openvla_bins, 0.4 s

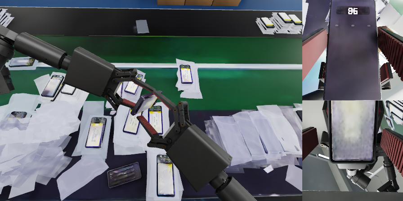R -10 13 366, -62 -62 48, -51 78 36, 80. L -14 -3 406, 85 39 35, 51 -78 -36, 64. Camera 667, 2 -49 -87

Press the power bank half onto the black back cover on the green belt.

174 159 108 129 145 104 241 101 152 135 182 137 166 70
